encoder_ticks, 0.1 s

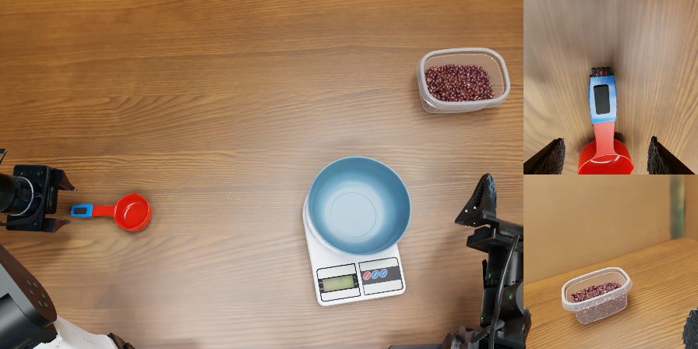R joints -16 0 0 -3 0 12, 235 -322 203, 96 -29 -3, -29 -94 -18, 89. L joints 34 104 67 -55 18 -49, 283 376 69, 14 -28 -95, 98 -10 17, 49. Camera 33 42 912, 33 0 -95, -4 -100 -1
1861,2051,2047,2011,2048,2183,89,2433,3227,2807,1421,2253,1486,49

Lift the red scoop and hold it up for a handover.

1861,2051,2047,2011,2048,2183,89,2418,3242,2756,1480,2252,1476,48
